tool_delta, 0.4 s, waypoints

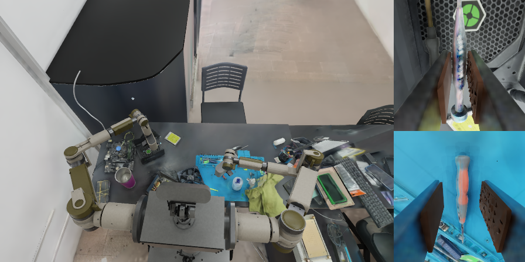R 177 1322 481, 0 100 0, -76 0 -65, 32. L -281 1306 658, 1 100 1, -46 0 89, 13. Camera 1373, 1 86 51, 100 -1 0

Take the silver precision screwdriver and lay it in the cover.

R500502534500500499500 L500497543500502499487
